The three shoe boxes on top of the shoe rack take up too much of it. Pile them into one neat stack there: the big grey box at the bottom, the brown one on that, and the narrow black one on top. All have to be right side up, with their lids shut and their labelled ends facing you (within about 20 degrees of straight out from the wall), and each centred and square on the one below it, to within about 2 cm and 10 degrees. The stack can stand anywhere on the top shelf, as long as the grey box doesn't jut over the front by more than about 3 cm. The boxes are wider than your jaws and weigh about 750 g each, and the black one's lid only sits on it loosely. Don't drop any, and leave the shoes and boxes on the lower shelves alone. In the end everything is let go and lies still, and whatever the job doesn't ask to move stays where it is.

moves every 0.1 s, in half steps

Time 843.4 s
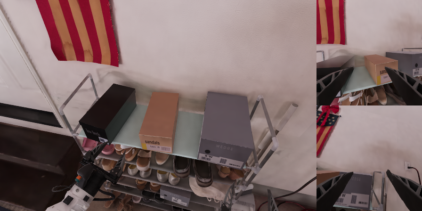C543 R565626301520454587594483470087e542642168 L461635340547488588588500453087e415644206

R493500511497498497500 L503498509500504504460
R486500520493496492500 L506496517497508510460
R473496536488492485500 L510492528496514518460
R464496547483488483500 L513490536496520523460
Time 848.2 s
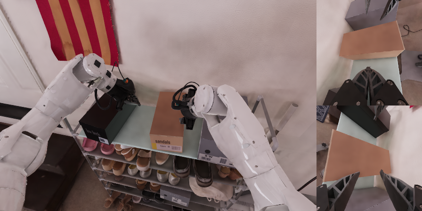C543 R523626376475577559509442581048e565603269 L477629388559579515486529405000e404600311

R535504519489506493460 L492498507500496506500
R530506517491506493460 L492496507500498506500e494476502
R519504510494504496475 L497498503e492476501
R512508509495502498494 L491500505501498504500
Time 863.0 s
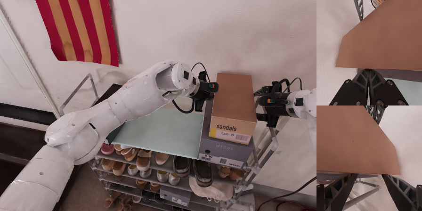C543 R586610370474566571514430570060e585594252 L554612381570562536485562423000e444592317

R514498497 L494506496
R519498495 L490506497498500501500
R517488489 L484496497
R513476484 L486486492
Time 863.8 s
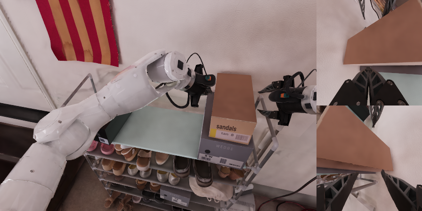C543 R587598363474566570514431571060e588590248 L548602377569563535484561422000e438588318

R487432471 L490432472
R488444474e511472479 L491444476
R494468485e509478484 L496472484
R502490495 L500488494
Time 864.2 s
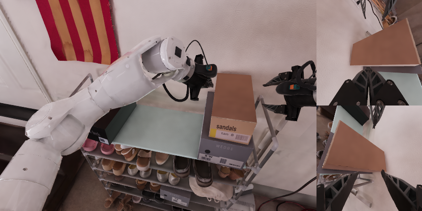C543 R585589358474566571513430570060e590586245 L546592373570562535485561422000e436584318

L503500497
L503500497
L503500497
R485490499503502501482 L484506502501500504500
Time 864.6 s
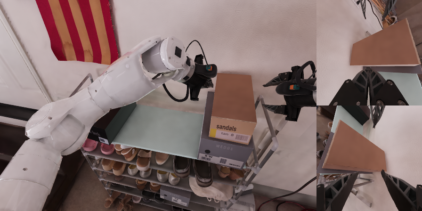C543 R584589358475566571514430570056e590586245 L545593373570563535484561422000e436584318

R467482497503500501482 L465512509500498506500
R449480495504498500490 L444516516501498508500
R442478494505498502500 L436518517502498510500
R449482495 L446516516501498508500
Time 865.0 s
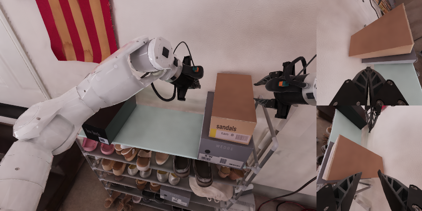C543 R576585358474563573515428568043e590586244 L535596376566566536482560422000e430584318

R450490497504498500500e504492492 L448516515501498508500
R442492498e505494492 L440518516501498508500
R441496496502498499500 L434518518501496508500
R438500499504498500500 L436520517501498508500
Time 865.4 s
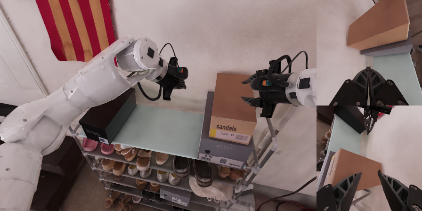C543 R564583357473561574515426566043e590586243 L522599380561570538480559422000e421584317

R436508500504498500500 L436522517501500508500
R436512500503496501500 L434522518500498506500
R439516503 L436522517500498506500
R439522503503498501500 L434522518500498506500
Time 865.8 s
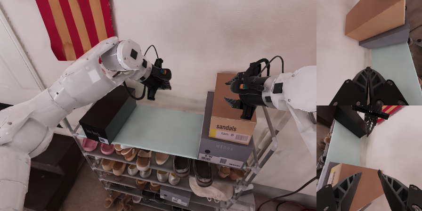C543 R553584357471559575515425564043e590587244 L509603383557572539479558422000e413585315

R439524503 L434522518500498506500e467518491
R439530503502498499500 L434524518e468518488
R438532506 L438520516499500503500
R437536504501498502500 L434520518
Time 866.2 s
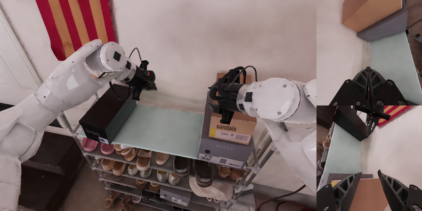C543 R539590359471557577515424563043e588591247 L494607387554574539477558422000e405588312

R438538506 L434522518500500504500
R441544507 L432522518
R440544505502498499500 L435520520
R440546505 L433522520499498503500
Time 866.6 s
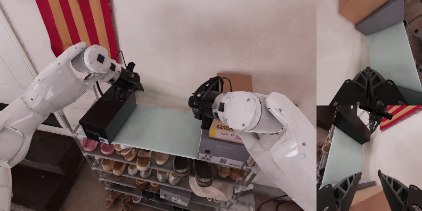C543 R527598360470556577515423562043e585595251 L480612391553576539476557422000e398589309

R439548508 L432520518
R441548507501498502500 L432520518
R441548507 L433522520499498503500
R441550507501498502500 L433522520500498504500
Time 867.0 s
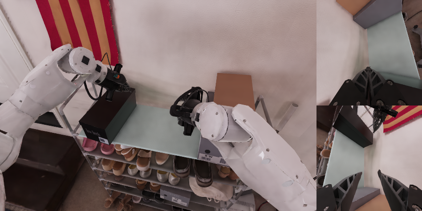C543 R515607362469554578516422561043e581600255 L467615395551576539475557421000e393590306

R440546505503496501500 L432522518
R444546504 L430526519500496504500
R443546506503498501500 L432526518500496504500
R443544506505498502500e469540515 L432526518500498506500
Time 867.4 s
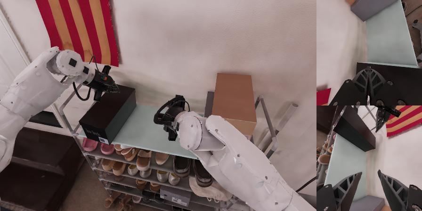C543 R504615364468552579516420558043e576606259 L453619399549578540475557421000e390590304

R444546504503498503500 L428528520498498507500
R444544504503498503500 L430528519498496507500
R446542505505498502500 L430528519498496507500
R449542506505496502500 L432528517499496509500
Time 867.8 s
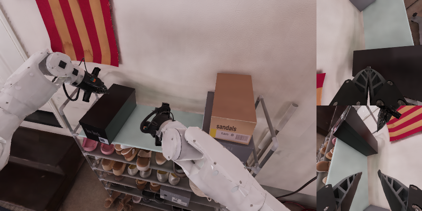C543 R493623365465547581516418555043e570613262 L440624403544580541473555421000e389590303

R455538504506496504500 L436528517499496509500
R461532504506498504500 L445526514499496509500
R468528501 L457522510498496507500
R475522501503498501500 L467518508500498506500
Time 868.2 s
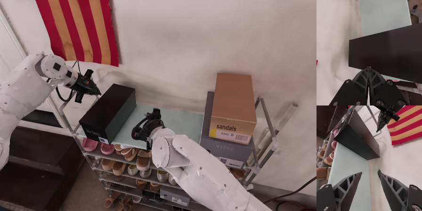C543 R485628366463543582517416552043e566618262 L430629405539582541472553420000e388590303

R482516502505498502500 L470516507
R484514502 L474514505500498504500
R487512500503498501500 L477512506
R489510500e490518495 L484508504500498504500
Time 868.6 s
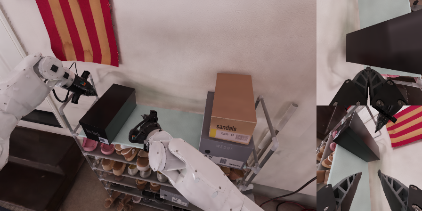C543 R482630366462541583518415550043e564620262 L424631406536583542472552420000e388591302

R491512499503500501500 L486508503
R489506500 L489506504
R490506502503498501500 L487508505500500504500
R492506503 L491508503
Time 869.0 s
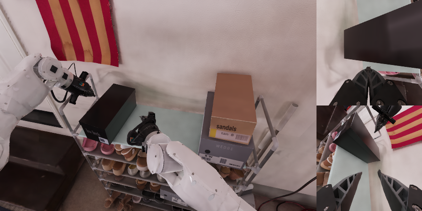C543 R481631366461539584518414548043e563623261 L422632407533584542471552419000e388591303

R496506501
R497502499
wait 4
L504516505
L507534512
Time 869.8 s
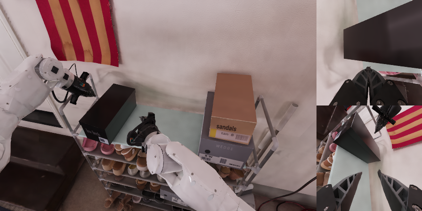C543 R480632366461539584518414548043e563623261 L422634408533584542470552420000e389591303

L507550514
L504552516
L507538508
L513522500
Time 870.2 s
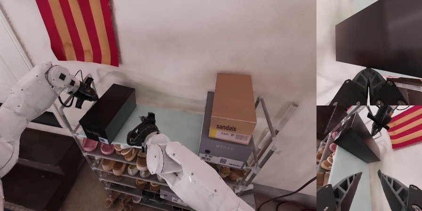C543 R480632366461539583518414548043e563623261 L424642411533584542470552420000e392593305

L525510493
L538506486
L544502482
L553502481
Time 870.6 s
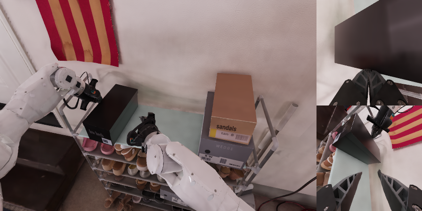C543 R480632366461539583518414548043e563623261 L430643409532585542471552419000e391594304

L554502480
L554504478
L552504479
L554502478
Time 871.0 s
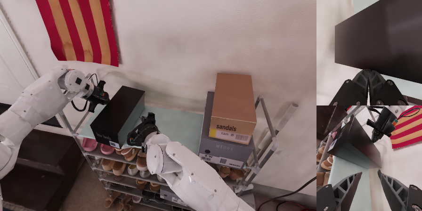C543 R480632366461539583518414548043e563623261 L440643405532585543471552419000e391595304

L554504478
L556504479
L558504479
L554504478
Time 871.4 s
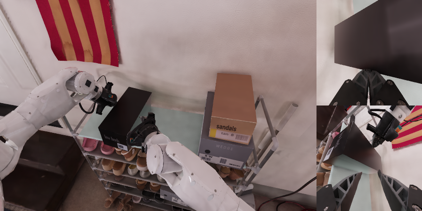C543 R480632366461539583518414548043e563623261 L449643402532584543471552419000e392595305

L539504484e508514504
L531504486e508514504
L533502486
L529502487
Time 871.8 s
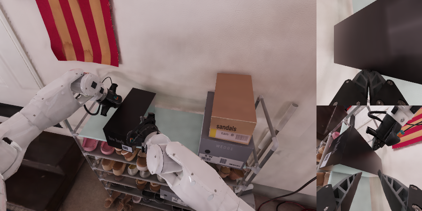C543 R480632366461539583518414548043e563623261 L454643400532585543471552419000e393597305

L512502493
L497502499
L492502501
L486502503
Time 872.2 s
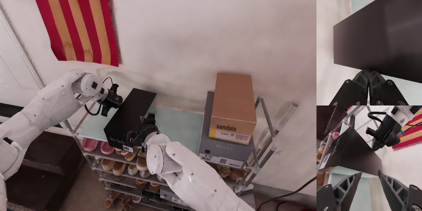C543 R480632366461539583518414548043e563623261 L454643400533585542470552420000e393597305

L484500504
L484500504
L490500502
L494500500
